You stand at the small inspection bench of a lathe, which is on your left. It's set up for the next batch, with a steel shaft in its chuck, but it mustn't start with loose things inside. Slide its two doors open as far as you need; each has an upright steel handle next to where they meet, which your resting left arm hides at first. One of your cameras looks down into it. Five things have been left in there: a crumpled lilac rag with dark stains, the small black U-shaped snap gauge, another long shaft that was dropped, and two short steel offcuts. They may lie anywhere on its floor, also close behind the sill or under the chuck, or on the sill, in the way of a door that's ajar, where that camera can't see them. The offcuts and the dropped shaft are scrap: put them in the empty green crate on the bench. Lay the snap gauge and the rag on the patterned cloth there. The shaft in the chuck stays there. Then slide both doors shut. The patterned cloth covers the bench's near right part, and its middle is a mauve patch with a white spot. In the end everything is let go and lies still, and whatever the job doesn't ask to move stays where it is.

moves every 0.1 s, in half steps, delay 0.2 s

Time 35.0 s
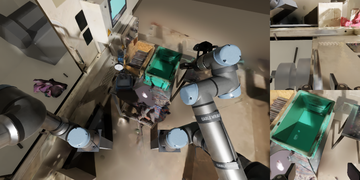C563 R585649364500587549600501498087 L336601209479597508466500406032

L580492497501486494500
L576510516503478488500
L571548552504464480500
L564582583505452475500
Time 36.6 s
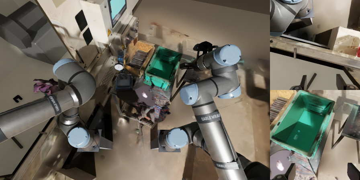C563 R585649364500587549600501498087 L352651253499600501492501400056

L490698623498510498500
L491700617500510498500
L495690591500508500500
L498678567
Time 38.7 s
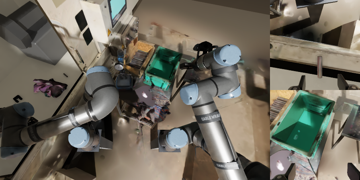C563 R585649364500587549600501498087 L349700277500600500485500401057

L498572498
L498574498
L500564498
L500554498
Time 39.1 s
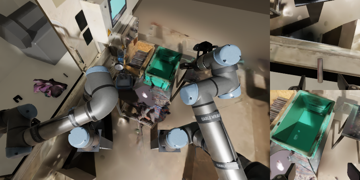C563 R585649364500587549600501498087 L349707276500600500485500401057

L500540498500500500460
L500532498500500500460
L500522500500500500460
L500514500
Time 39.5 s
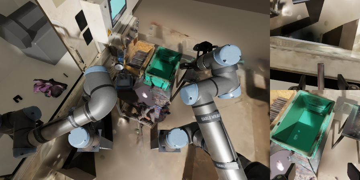C563 R585649364500587549600501498087 L349713276500600500484500401057

L500508500500500500460
L500504500500500500468
L503504503500500498481
L504498499500500498482
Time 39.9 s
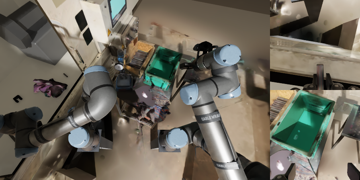C563 R585649364500587549600501498087 L349714276499600500484499401018

L503492497500500498489
L501490494500500498489
L501492496500500498489
L501494496
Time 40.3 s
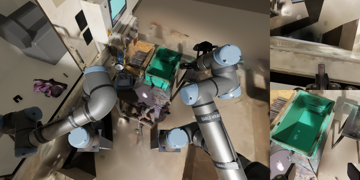C563 R585649364500587549600501498087 L349714276500600500484500401011

L501496496
L498496498
L498498498
hold
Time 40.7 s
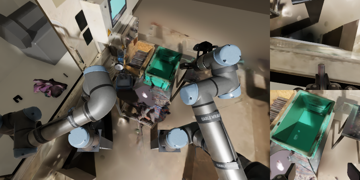C563 R585649364500587549600501498087 L349713276501600500484500401011

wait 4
L500486500
L500474500
L510446510498498500490
L520422521497496497490
L553410550491490494490
L584406577488486491490
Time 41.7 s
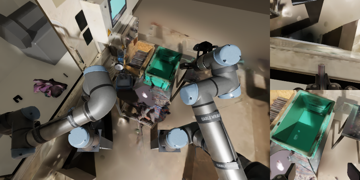C563 R585649364500587549600501498087 L350709276501600500485500401011

L620412600484482490490
L645420615480478489490
L664426621479480491490
L674432623481482494490
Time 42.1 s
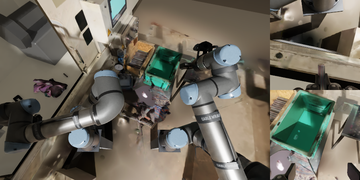C563 R585649364500587549600501498087 L360698286505600495491495401011

L680436625485486495490
L682438625489490496490
L684438624491494496490
L686438622493496494490
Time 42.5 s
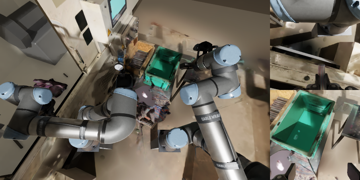C563 R585649364500587549600501498087 L380690301509599488498488401011

L689438619495496495490
L692438615495494493490
L694440614495492493490
L695442610495490493490
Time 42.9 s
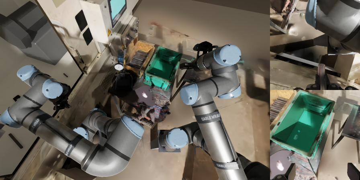C563 R585649364500587549600501498087 L402682316511598485500485401011

L698444608495486495490
L700446607495482497490
L702448605494476499490
L704450606494474501490
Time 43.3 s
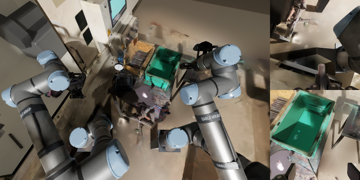C563 R585649364500587549600501498087 L425675330514598484504484401011

L704452606493468503490
L706456606493464505490
L706462606494460507490
L706466608494456507490
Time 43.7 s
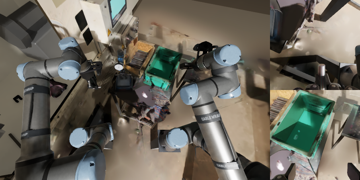C563 R585649364500587549600501498087 L448669343515597484516481403011

L705474612494450509490
L703480613494448511490
L699490619495442513490
L699500621495440515490
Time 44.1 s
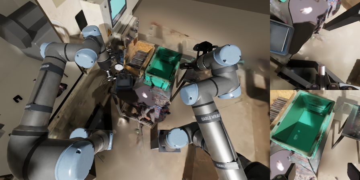C563 R585649364500587549600501498087 L472665357515598484535480408011

L696510626497434516490
L693518630499430516490
L688528635505424515490
L683534638509420514490
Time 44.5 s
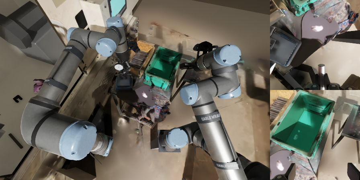C563 R585649364500587549600501498087 L495665372512598486558481421011

L679546639514418511490
L676554640516416510490
L669574635516418510490
L666590630516422510490
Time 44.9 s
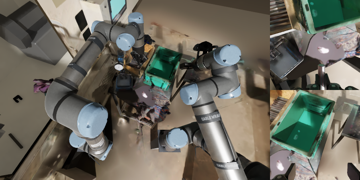C563 R585649364500587549600501498087 L517669389510599493582488444011

L654620611515434514490
L643642596513444517490
L628668573508458520490
L615686554505468524490
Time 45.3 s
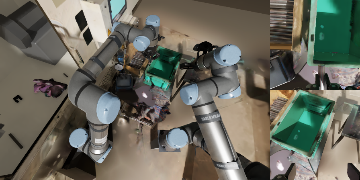C563 R585649364500587549600501498087 L536681405505600502596496472011

L599700534502480527490
L586710519500488529490
L570716507498494528490
L558720498498498528490
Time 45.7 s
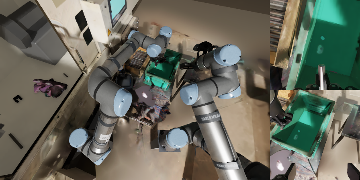C563 R585649364500587549600501498087 L549703411495600504599506484011

L540708494499500524490
L526694491498500520490
L512660490499500514490
L504632493498500510490
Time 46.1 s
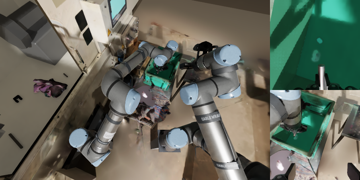C563 R585649364500587549600501498087 L555729412484599504597517485011

L497600493499500506490
L495576495
L493556494
L493544494
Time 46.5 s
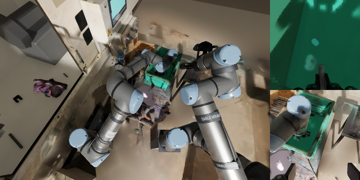C563 R585649364500587549600501498087 L556743411480598503597520485011

L495532495500500502519
L497522497500500502519
L498514498500500500519
L498510498500500500519
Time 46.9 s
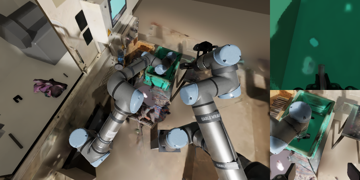C563 R585649364500587549600501498087 L555748411480598503597521485011

L499506496500500500513
L499506496
L499504496
L500500498
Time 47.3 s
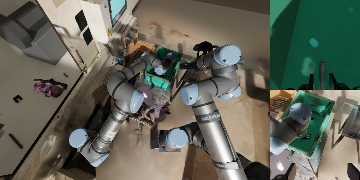C563 R585649364500587549600501498087 L555749411480598503597521485030

hold
hold
hold
hold
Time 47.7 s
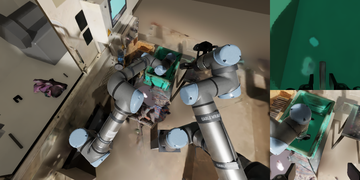C563 R585649364500587549600501498087 L555749411479598503597521485030

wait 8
L502490498
L504480499
L509446498
L511416498500498498500
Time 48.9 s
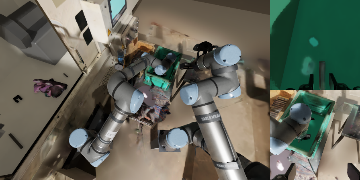C563 R585649364500587549600501498087 L555748411479598503597521485030

L505372495502492492500
L498336491503486486500
L483310484505478478500
L467296481505472475500
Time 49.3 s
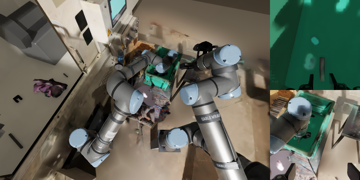C563 R585649364500587549600501498087 L556737410481598504597519487030

L449292471504468470500
L435294461505464468500
L421300450503462466500
L408308441501460465500
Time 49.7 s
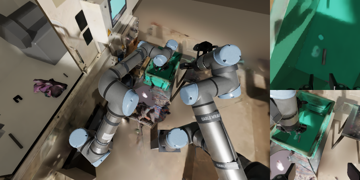C563 R585649364500587549600501498087 L552712408492600504600508498030

L393322428499460467500
L381336417495460468500
L363362403489460473500
L349384392485460476500
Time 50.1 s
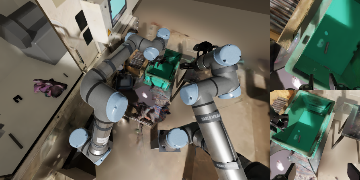C563 R585649364500587549600501498087 L541689401505600505599494515030

L335414383479460481500
L326438377474460486500
L319460373472458490500
L317476372471458494500
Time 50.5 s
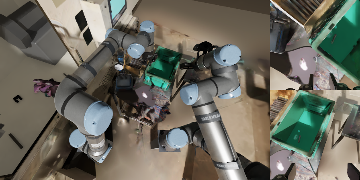C563 R585649364500587549600501498087 L523675388514599500594487532030

L315488372472456496500
L312494374474454496500
L312502376478450497500
L310506377480446498500
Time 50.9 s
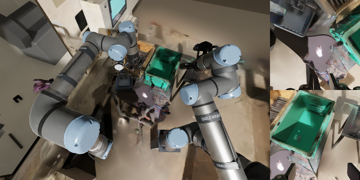C563 R585649364500587549600501498087 L500671373518598491586489549030

L309512379484440501506
L309518381485436503506
L308524383487430505507
L308530385488426508507
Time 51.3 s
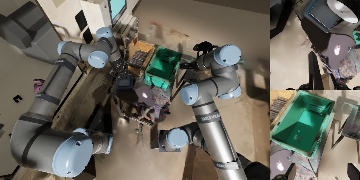C563 R585649364500587549600501498087 L477671358521597488573493568030

L307534389488420510505
L307538389487414512500
L309540391487406514500
L311542392487400514500
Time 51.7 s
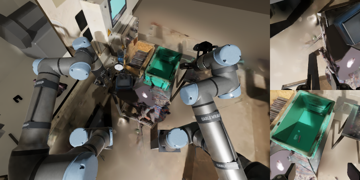C563 R585649364500587549600501498087 L453674345521597490548498588036

L318542395486396515500
L325542399487392514500
L335542403487390514500
L342540409489390514500
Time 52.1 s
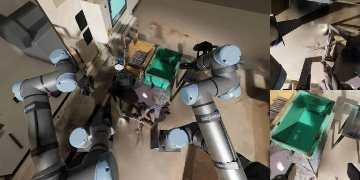C563 R585649364500587549600501498087 L430679333518598494508505600039

L352540411489390512505
L357538414489390512505
L361538413491390512506
L366536412492388510506
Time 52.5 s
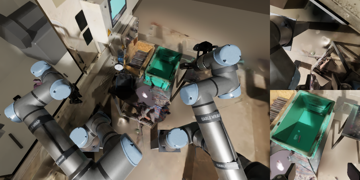C563 R585649364500587549600501498087 L411683322515599497463508592039

L368536410494388511500
L370536409496388511500
L371536405498388510500
L374536403500388510500
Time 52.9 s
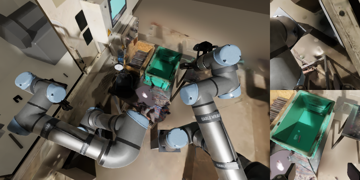C563 R585649364500587549600501498087 L394687312510599500425508565045

L371536398504390511500
L369536396506390511500
L366536389512390513500
L363538385515390514500
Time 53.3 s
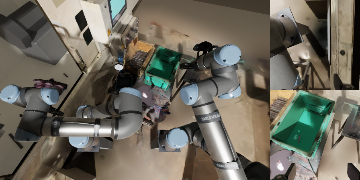C563 R585649364500587549600501498087 L379691300505600504403503525045

L357538377521392515500
L352538372527394516500
L343536366537398520500
L335534362542402525500
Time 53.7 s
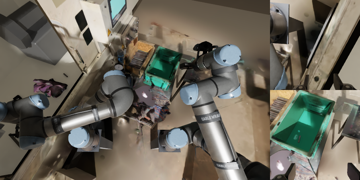C563 R585649364500587549600501498087 L362695287495599511402497479045

L330530361549408531500
L324528358554414536500
L329528365555424539500
L336528370555434540500
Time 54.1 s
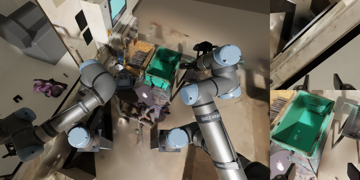C563 R585649364500587549600501498087 L341699271477595523419495442045

L358540402546448534500
L377552433535462526500
L410556464523476517500
L435556490514486509500
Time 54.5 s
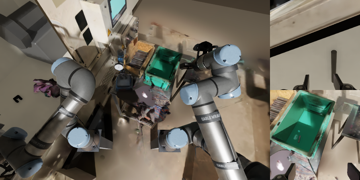C563 R585649364500587549600501498087 L322703257456583533437498422045

L461542502509492506500
L478528506505496503500
L489518506
L495510503
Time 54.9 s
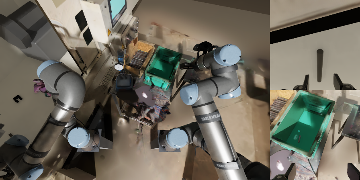C563 R585649364500587549600501498087 L315708255450579535442499418045

L497506503
L500504502
L500504502
hold
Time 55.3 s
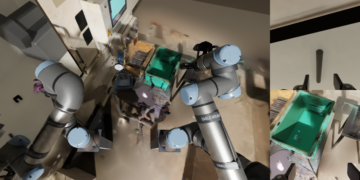C563 R585649364500587549600501498087 L314709256449579535443500418045

hold
hold
hold
hold
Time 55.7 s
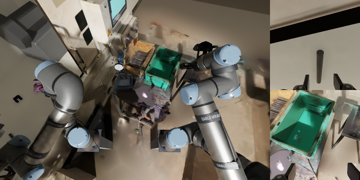C563 R585649364500587549600501498087 L314710256450579535443500418045

L495506503500498500500
L490512506500494500500
L476528515500490500500
L466544523500486500500
L462552526500488500500
L460556526500490500500
L467550521500494500500
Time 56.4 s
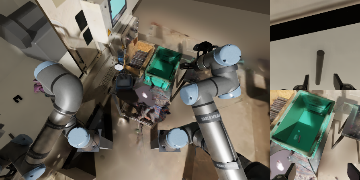C563 R585649364500587549600501498087 L311713258448579533446500416045

L471542518
L479532514498498500460
L483526511498498500460
L489518506498500500460
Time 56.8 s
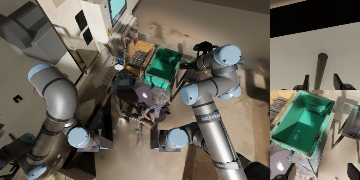C563 R585649364500587549600501498087 L307719260447579532448500414045

L493512505
L498506502500500500466
L498504502500500500480
L500502500500500498485
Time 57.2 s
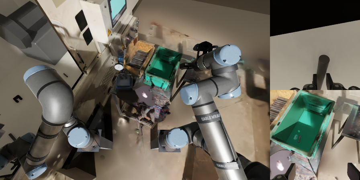C563 R585649364500587549600501498087 L305721261447579531448499414015

L500502500500500498485
L502502500500500498485
hold
hold
hold
